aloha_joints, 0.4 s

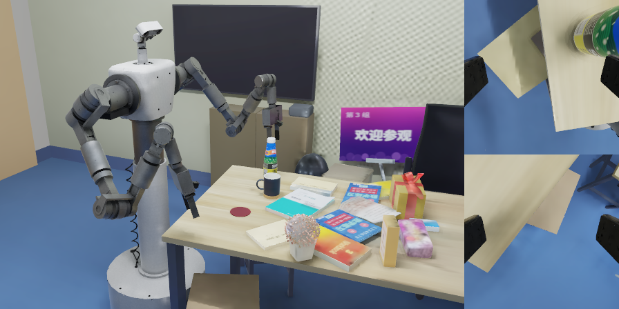R joints 134 -65 -93 -115 40 137 -17, 406 -391 141, 27 4 -96, 62 -77 14, 94. L joints -125 -81 104 -113 -27 137 -21, 493 439 170, 9 -7 -99, -14 -99 6, 94. Camera 1034 -1675 877, -32 88 -34, 94 34 0
[-2.185, -1.419, 1.808, -1.978, -0.478, 2.391, -0.369, 1.00, 2.341, -1.136, -1.630, -2.010, 0.702, 2.398, -0.299, 1.00]

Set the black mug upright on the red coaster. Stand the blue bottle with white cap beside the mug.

[-2.142, -1.271, 1.515, -2.007, -0.872, 2.105, 0.115, 1.00, 2.402, -1.332, -1.800, -1.946, 0.614, 2.266, -0.140, 1.00]
